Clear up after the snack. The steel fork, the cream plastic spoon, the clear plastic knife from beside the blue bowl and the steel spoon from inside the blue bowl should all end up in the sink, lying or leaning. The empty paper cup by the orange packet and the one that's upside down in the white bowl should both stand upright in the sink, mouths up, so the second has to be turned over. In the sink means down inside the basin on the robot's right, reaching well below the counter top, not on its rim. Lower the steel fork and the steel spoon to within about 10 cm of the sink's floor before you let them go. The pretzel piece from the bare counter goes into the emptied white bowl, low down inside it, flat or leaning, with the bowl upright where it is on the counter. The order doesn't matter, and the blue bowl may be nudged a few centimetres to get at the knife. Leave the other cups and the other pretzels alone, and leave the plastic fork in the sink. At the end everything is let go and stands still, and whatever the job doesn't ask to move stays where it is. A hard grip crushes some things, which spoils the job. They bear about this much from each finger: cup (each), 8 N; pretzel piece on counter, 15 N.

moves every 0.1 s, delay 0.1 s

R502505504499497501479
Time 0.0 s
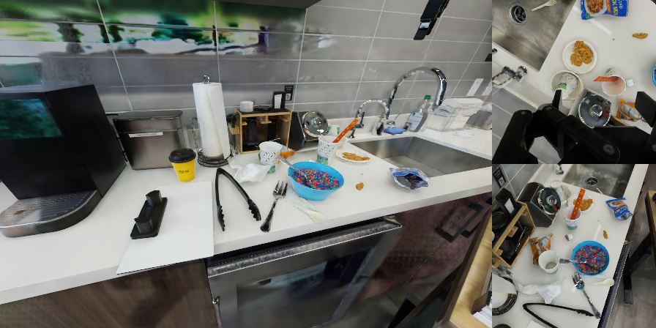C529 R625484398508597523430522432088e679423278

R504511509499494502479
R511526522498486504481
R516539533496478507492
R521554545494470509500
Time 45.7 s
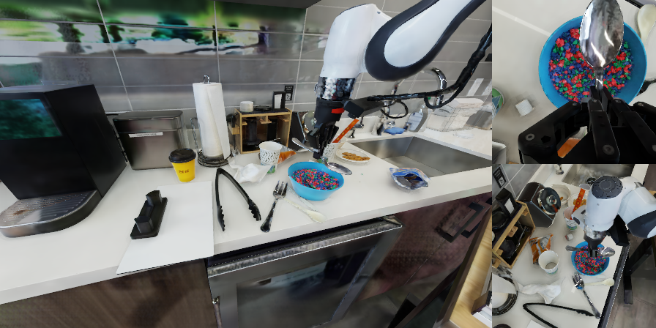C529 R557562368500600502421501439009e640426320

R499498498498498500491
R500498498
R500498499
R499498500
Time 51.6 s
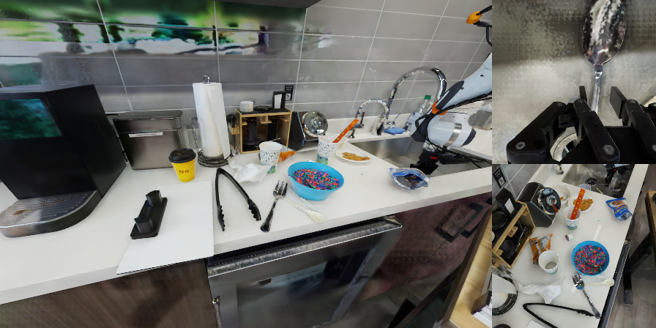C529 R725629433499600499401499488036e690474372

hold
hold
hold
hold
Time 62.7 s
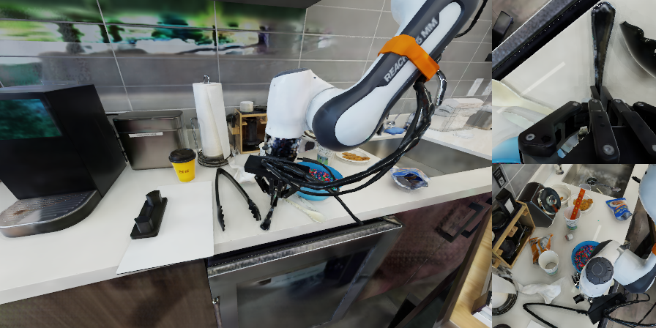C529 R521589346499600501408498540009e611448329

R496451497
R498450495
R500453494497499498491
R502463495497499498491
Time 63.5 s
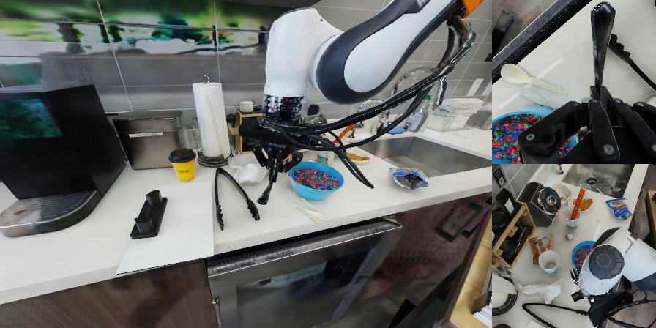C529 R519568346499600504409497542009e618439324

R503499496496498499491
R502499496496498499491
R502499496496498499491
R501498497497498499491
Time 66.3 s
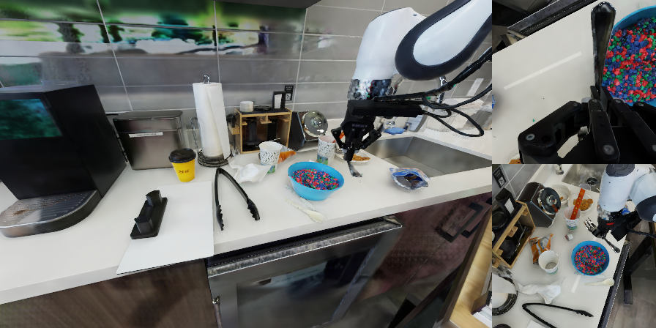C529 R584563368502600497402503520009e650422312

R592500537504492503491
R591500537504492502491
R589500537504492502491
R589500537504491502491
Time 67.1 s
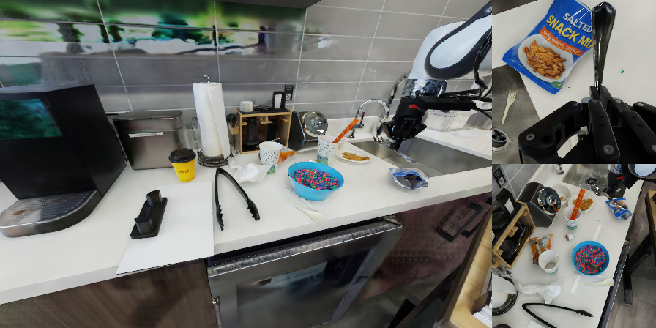C529 R638564391499600497400499505009e663420310

R581525545503493499491
R579534549502494498491
R575546551502495498491
R573556553502496497491
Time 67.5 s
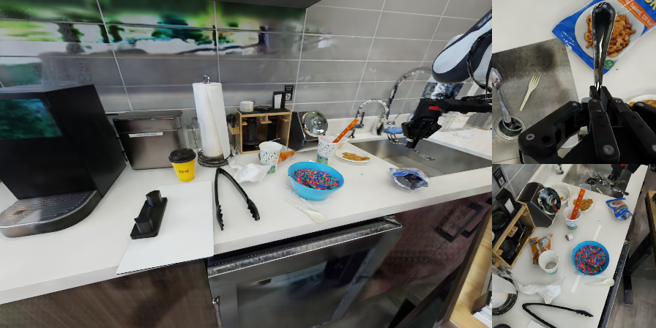C529 R662568401497600499400497499009e665422319

R572565554501497497491
R571570554501498497491
R570573555501499497491
R569575555501499497491
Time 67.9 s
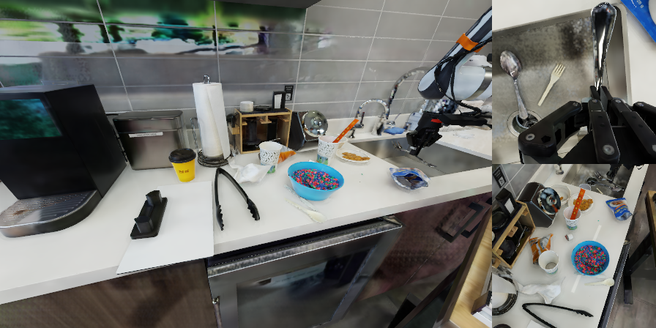C529 R682582413498600499400497498009e665431340

R564577551
R560579547
R552582537
R545585528
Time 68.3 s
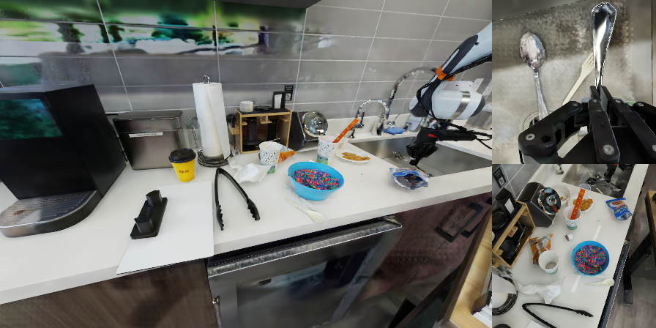C529 R700601425499600498400498498009e672447359

R537581519
R531576514503499499491
R523560512503499499491
R517544511503499499491
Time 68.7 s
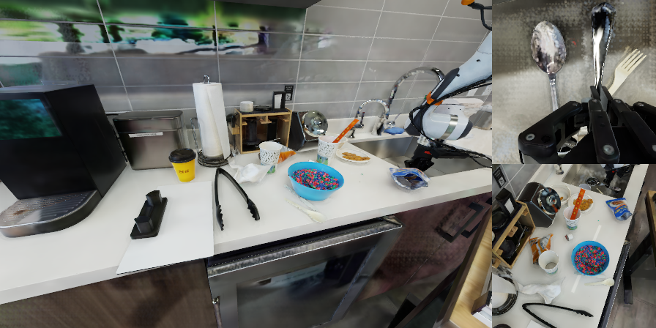C529 R711625427498600497400498497009e680465371

R511527511503500498491
R507514510503500498491
R505507509503500498526
R504503507503500498526
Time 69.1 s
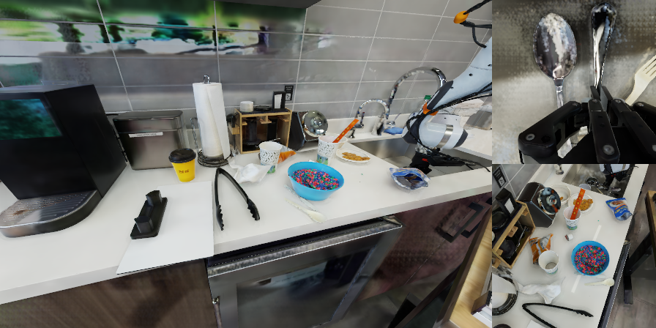C529 R713630429498600497400498497009e683472373

R504503505503500498525
R503504503503500498516
R503504502502500498507
R503504502
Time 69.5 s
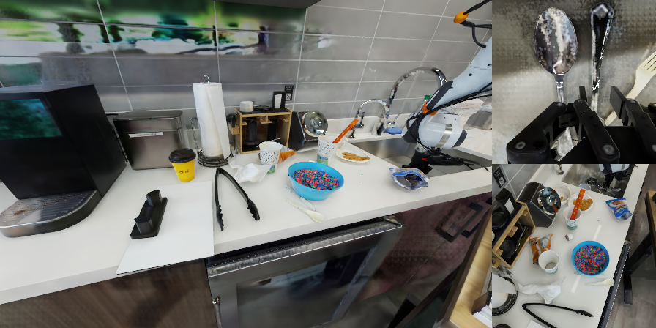C529 R713630430498600498400498497035e683472373

R503505500
R502504499
R501503499
hold
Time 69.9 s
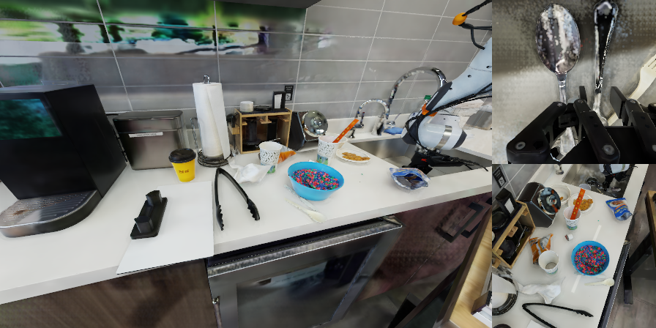C529 R714631430500600500400500497036e683473373

hold
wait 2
R497490499
R494481499
R486457496
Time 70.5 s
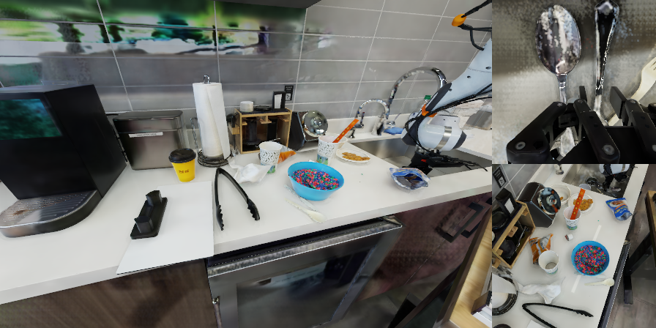C529 R714631430500600500400500497036e683472373

R478434492
R464417484499499501519
R455408475498498501519
R444408464497497501516
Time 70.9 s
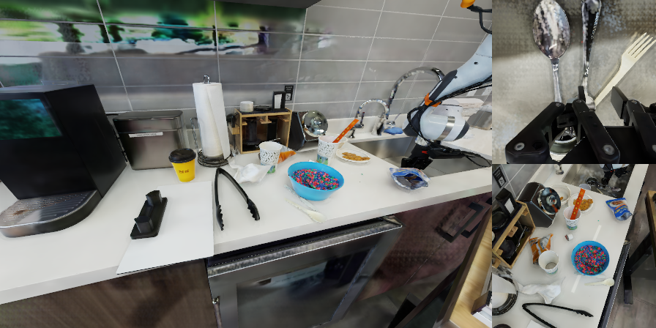C529 R709618433500600503400500495043e679462369

R439413455496497500506
R436418450496496500500
R435421448496496500500
R435425447497496500500
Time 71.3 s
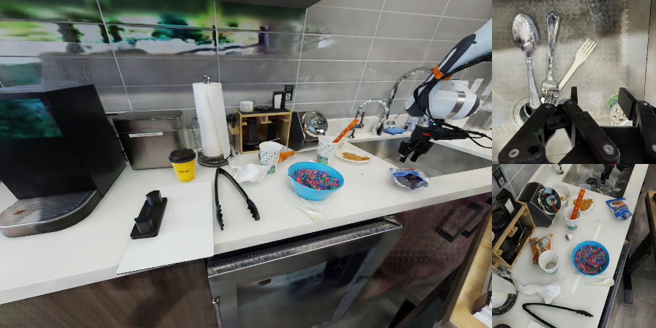C529 R691595427499600503401500490054e669442355

R436427446497496500500
R436435442497496500500
R437441440498496500500
R436451435498495500500
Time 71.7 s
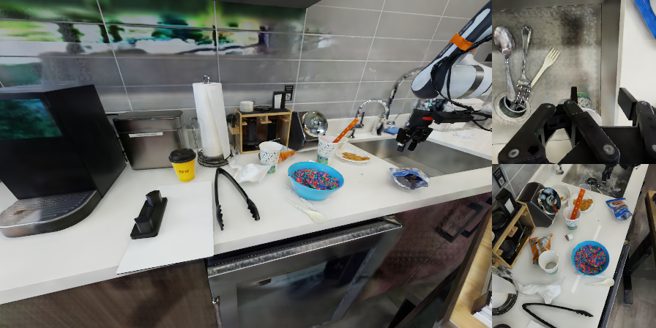C529 R672577416500600501401500483054e663428336

R436459431498495500500
R435469427498495500500
R434476424499494500500
R434481423499494500500
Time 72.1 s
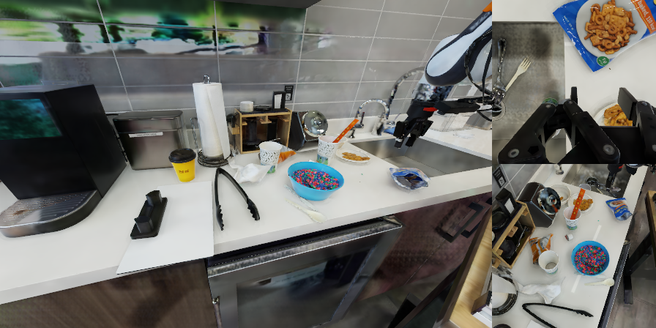C529 R652567400499600501403499476054e663421316

R435483422499494499500
R436484423499494499500
R436485424500494499500
R436485426500495500500
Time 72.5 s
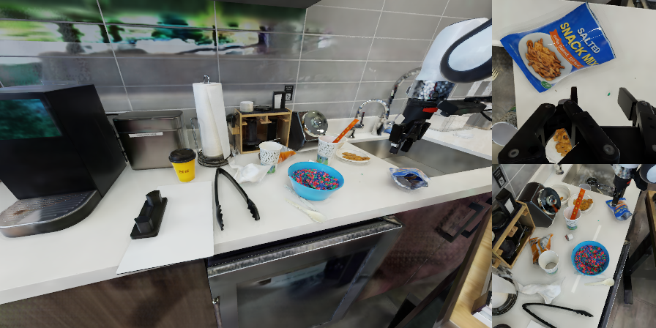C529 R628563377500600500406500467054e665419300

R436486426500495500500
R435486430499495500500
R433488434499495499500
R430489441499495499500
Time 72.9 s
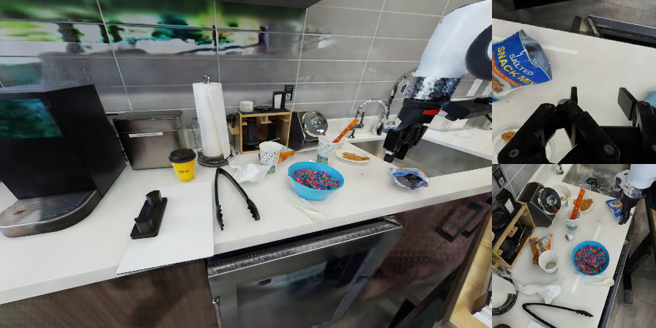C529 R607561358499600501409499459054e667419291

R426491447498495499500
R420493455498495499500
R415497460497495498500
R410501465496496498500
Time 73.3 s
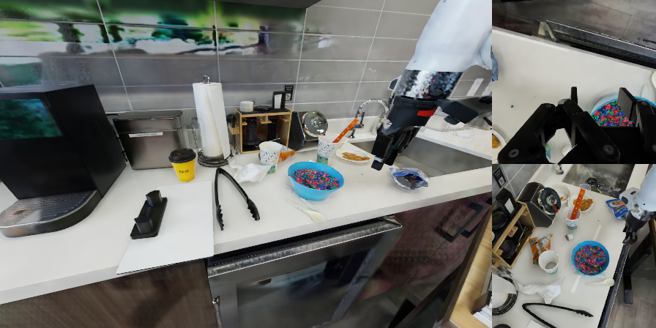C529 R588558345497600504412499453054e664420291

R408504469495496497500
R415506475496496496500
R423507480496497496500
R442507486497498496500
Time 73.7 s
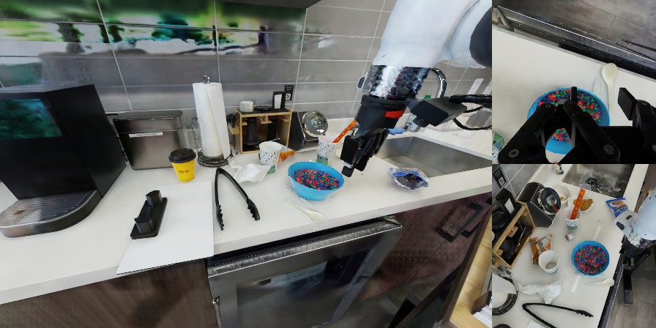C529 R563557336496600503415498447054e652420299

R459506490497499496500
R477505495498500496500
R489503497499501496500
R497501499500502496500
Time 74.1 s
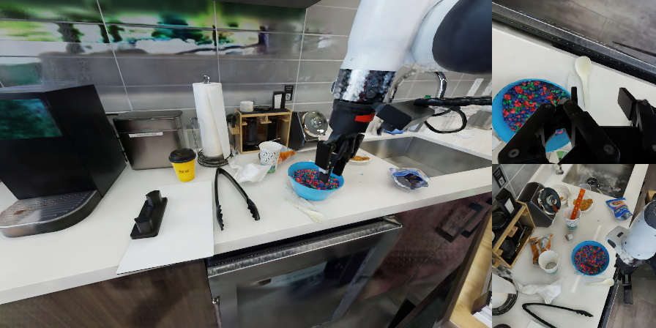C529 R549558333496600499417497444054e643423307

R500500499500502496500
R502499499501502496500
R502499499501501496500
R501499499500501497500
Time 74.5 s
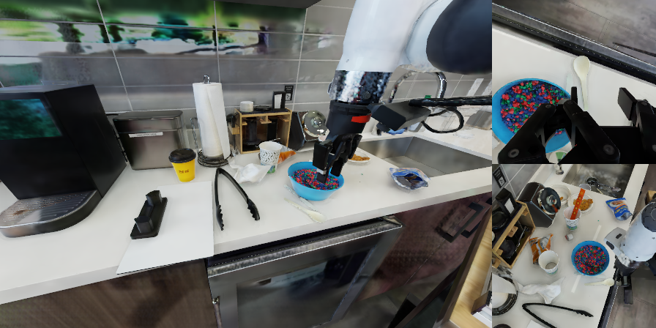C529 R549558333498600500417498445054e642423308

hold
hold
hold
hold
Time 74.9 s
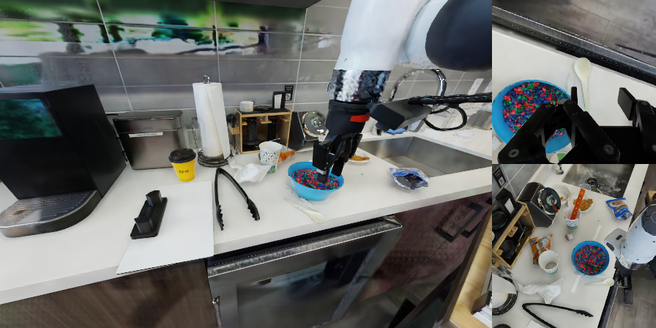C529 R549558332500600500416499446054e642423308

hold
hold
hold
hold
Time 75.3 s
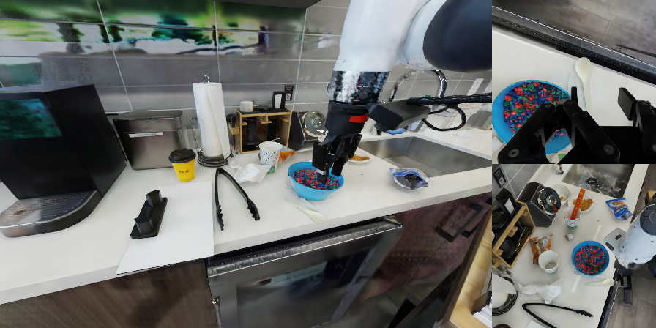C529 R550558333500600499416500446054e641423309

R499506499
R498513499
R496527498
R493540498500502501500
R491540498
R491544497
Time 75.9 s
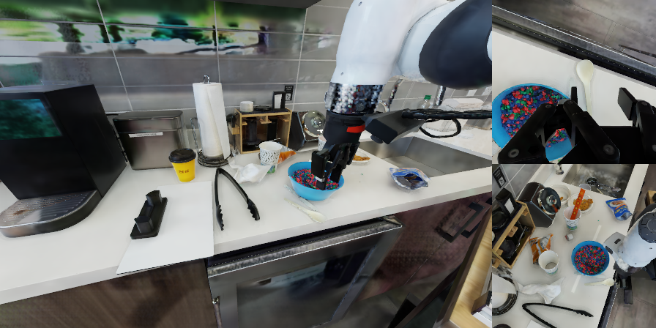C529 R550566332502600501416502446054e637426313

R490545497
R491543498
R492542498
R493530506
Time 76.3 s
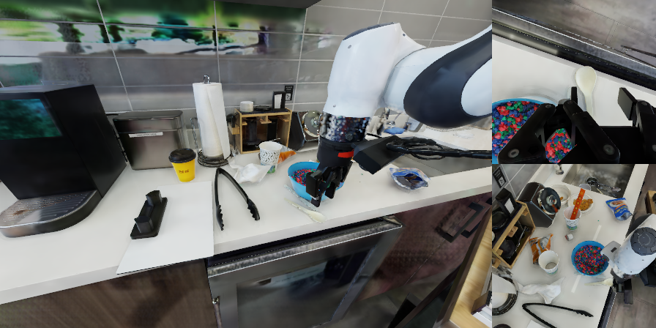C529 R549577332502600500416502446054e630430318

R495518514
R495507522
R496501526
R498499528
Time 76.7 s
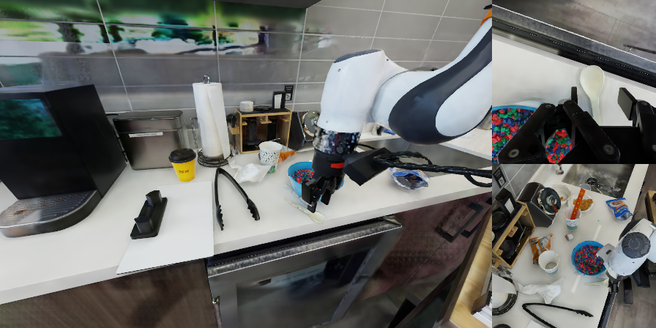C529 R549583336502600500415502448054e626433322

R500500529
R501500528
R501501529
R500500524
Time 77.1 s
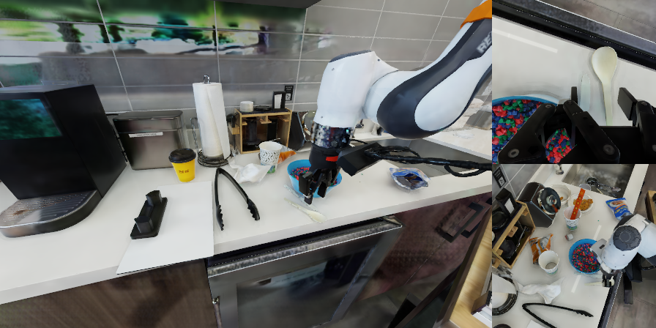C529 R549583343501600500414501448054e626434324

R500500519
R499500512
R499500506
R499500497
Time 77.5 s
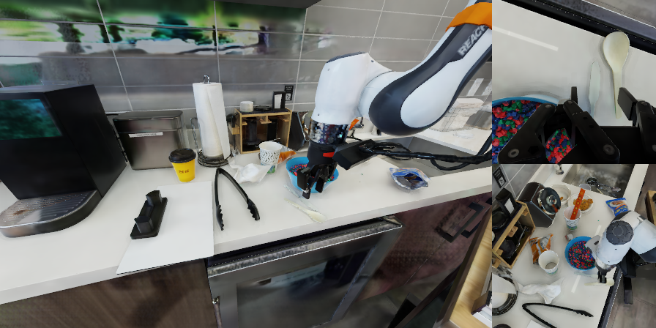C529 R550583348501600501414501448054e627434326

R500501490
R501502477
R502503466
R502502468
R502503468
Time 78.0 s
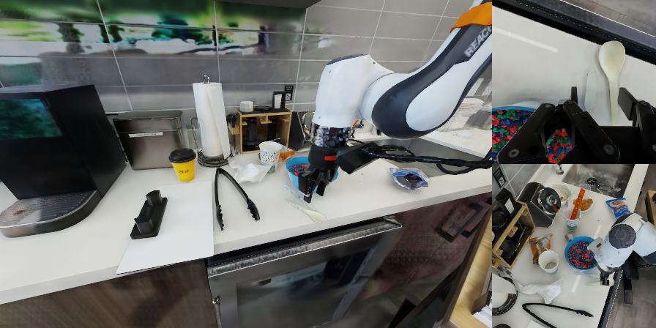C529 R550585342502600500415502447054e626435325

R502503473
R503503476
R503501483
R502504490
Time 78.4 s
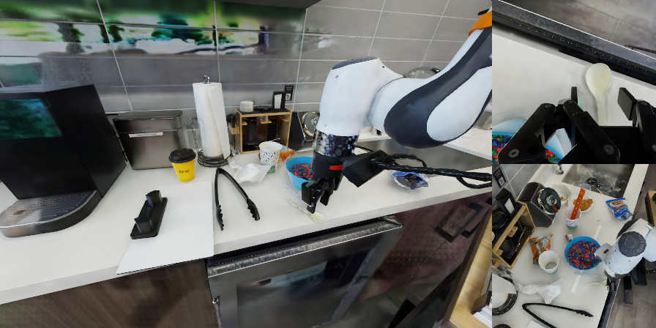C529 R550586336502600500416502446054e625435323

R502506495
R501508497
R501510497
R500510497
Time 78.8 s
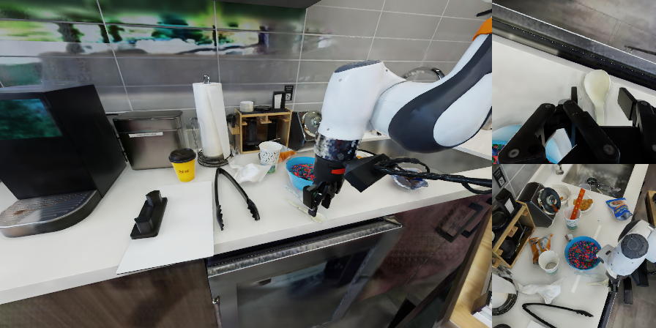C529 R551587335502600500416502446054e624435323

R500510497
R499510497
R498507497
R498504497
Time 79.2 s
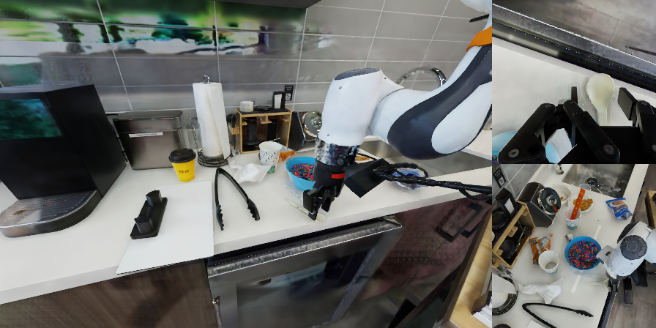C529 R551591335502600500416502446054e622436324

R497501497
R497500498
R496499498
R497499498
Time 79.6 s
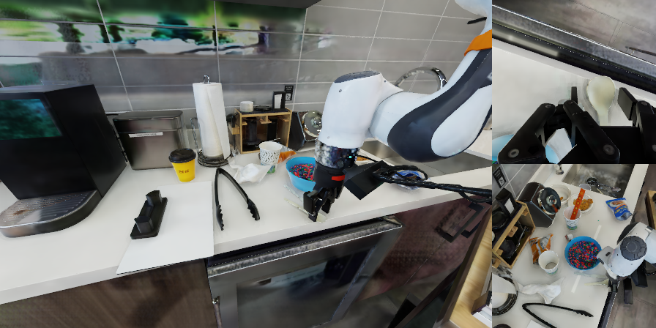C529 R551591335502600500416501446054e622437324

R498500498
R500500498
R502500498
R502500499
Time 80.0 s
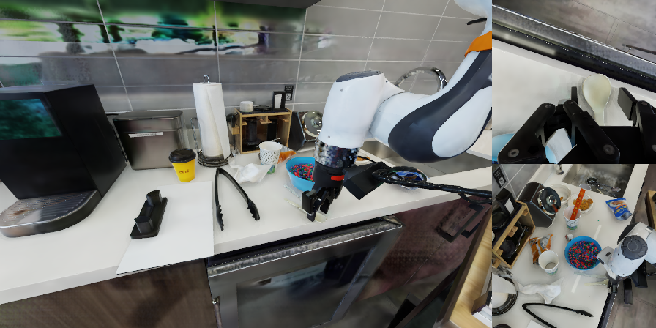C529 R550591334500600500415500447054e622437324

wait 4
R500500500
R499501499
R499502499
R499503499
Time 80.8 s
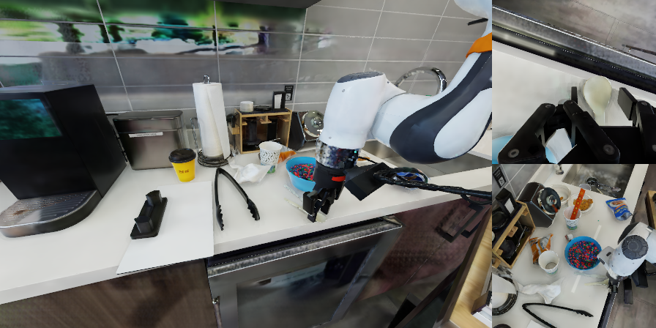C529 R550591334500600500415500447054e622437324

R499504500
R500506500
R500507500
R499507499
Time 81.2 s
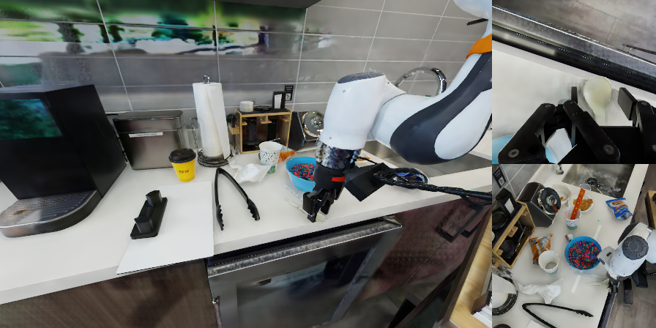C529 R551592334500600500415500447054e621437324

R499507499
R498507499
R498507499
R498508499
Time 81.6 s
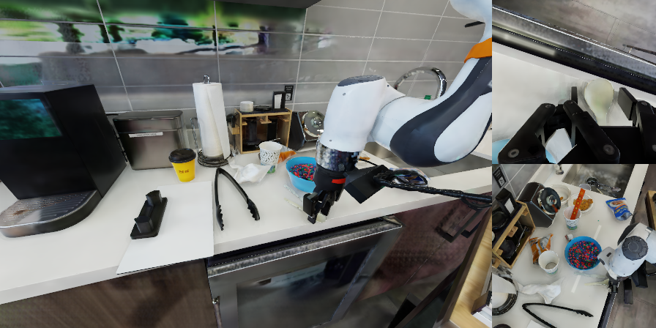C529 R551593334500600500415500447054e621438325

R498508500
R497508500
R500500500
hold
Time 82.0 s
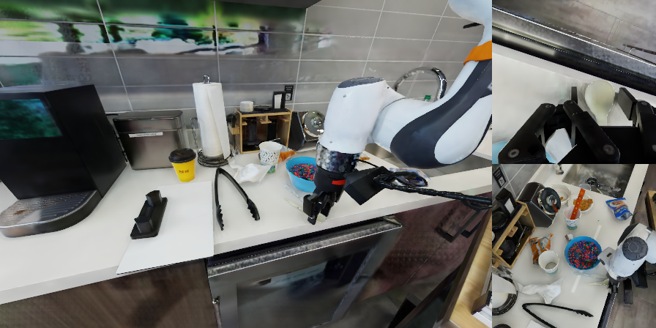C529 R551593334500600500415500447054e620438325

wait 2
R500498500
R500497500
R500497500
R500497500
R500497500500500500460
R500497500500500500460
R500497500500500500460
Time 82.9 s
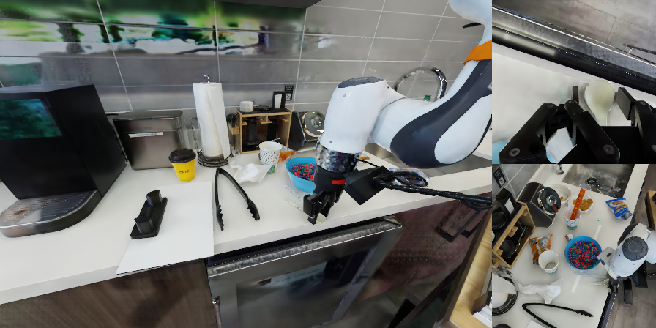C529 R551593334499600500415500447047e620438324

R501499499500500500460
R502500498500500499466
R501500499500500500466
R501499499500500500466
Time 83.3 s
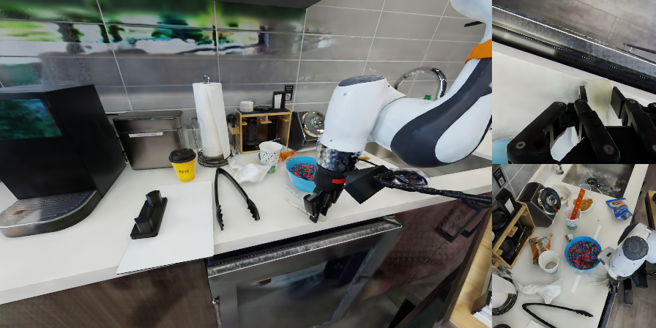C529 R551593334499600500415500447035e621437324

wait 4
R500494499
R500489499
R500479500
R500470501
R502459503
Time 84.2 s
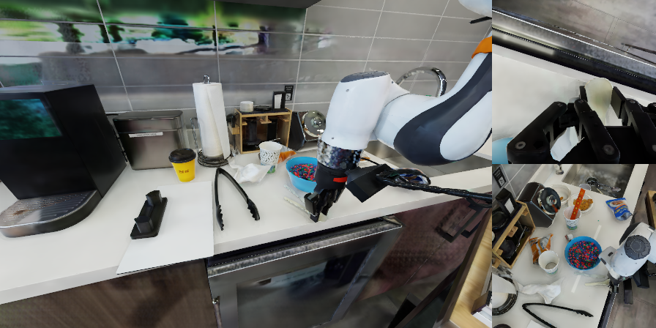C529 R550590333499600500415499448035e622436323

R503451504
R504450504
R505453504
R506462503
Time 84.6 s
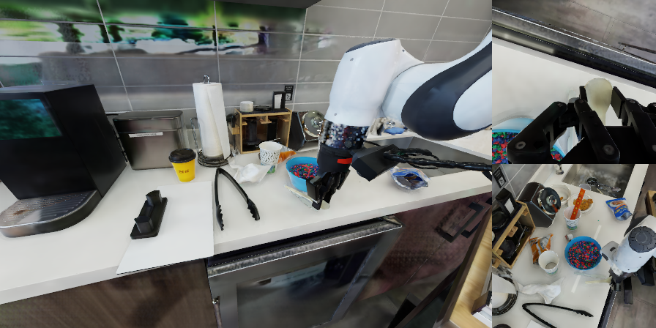C529 R550578333498600500415499448035e630430319

R505470503
R505482503
R503490503
R503496503
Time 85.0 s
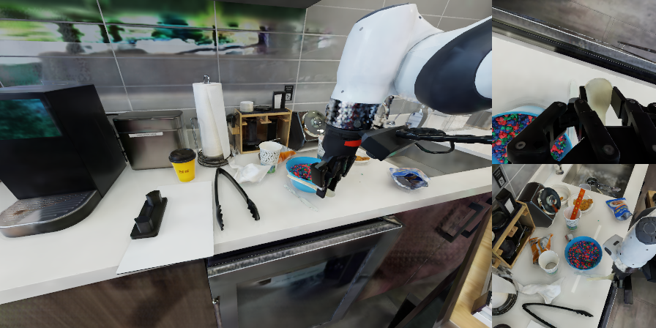C529 R550570333498600501415499448035e636426314

R502498503
R501498503
R500498503
R499498503
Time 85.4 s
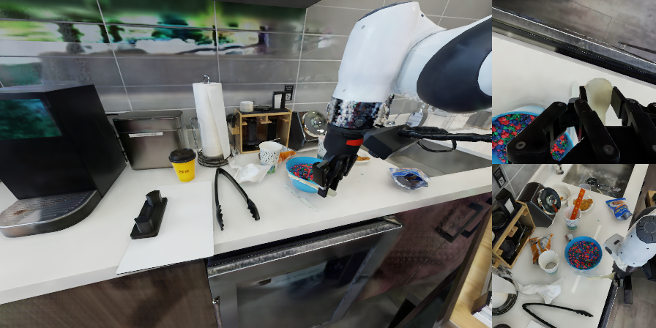C529 R551569333499600501415499448035e636426313

R498498502
R498498501
R497499501
R497499501
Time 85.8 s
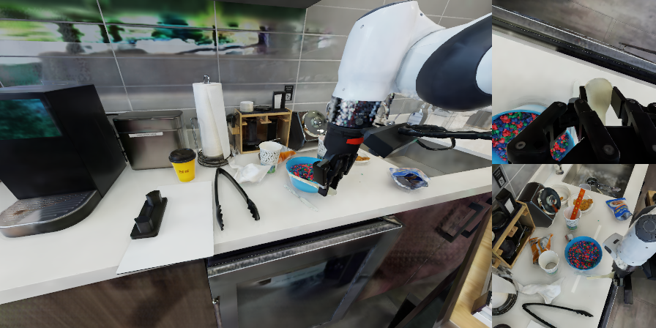C529 R552569334499600501415500447035e637426313

R498500501
hold
hold
hold
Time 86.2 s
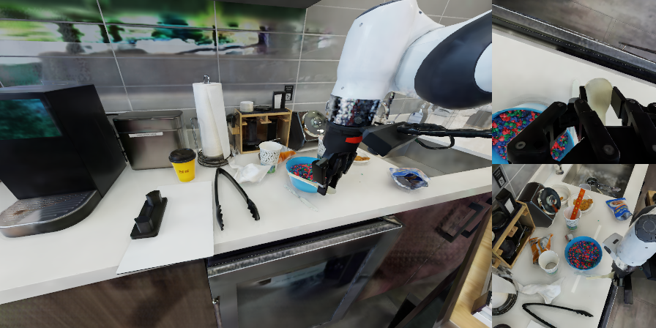C529 R551569334499600501415500447035e637426313

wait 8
R508500502499502500490
R515498504499503500490
R538492510500507500490
R559487515501510500490
R581480521502514500490
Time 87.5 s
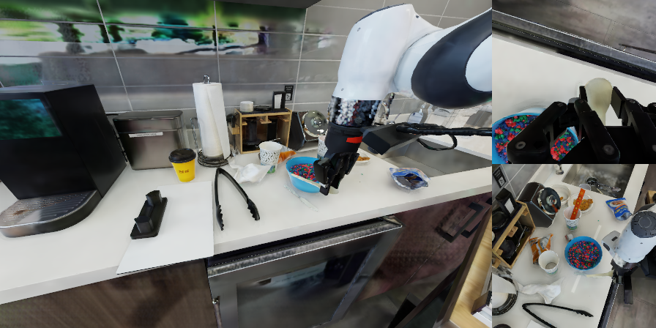C529 R555569335500600498413499451035e639425313

R594475526504516501490
R600476531505517501490
R601478534505518501490
R599483539504518501490
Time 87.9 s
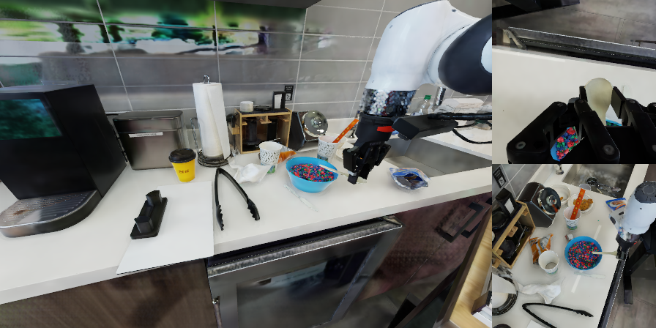C529 R578566344501600497406500465035e651421304

R596488542503518501490
R593492545503518501490
R590496546503518501490
R588498547503517501490
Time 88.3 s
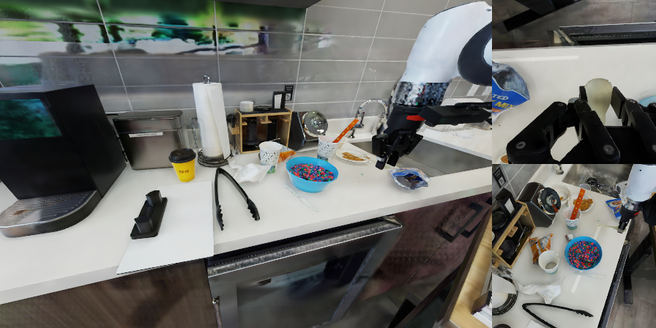C529 R605564357500600498401500484035e663419296

R587499548503517500490
R586500550503517500490
R584501551503517500490
R581505552503516500490
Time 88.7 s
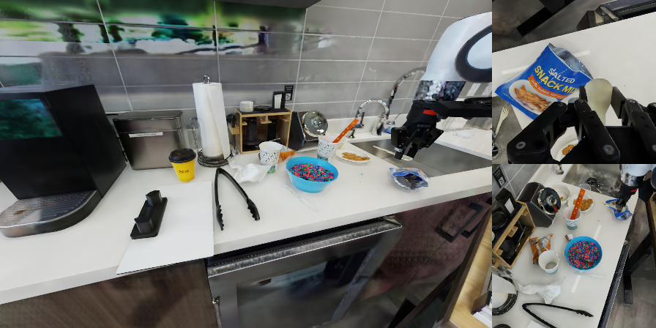C529 R631564372500600498400500503035e666419295

R578510554503515500490
R574520557502513499490
R571528558501511498490
R566541560501508498490
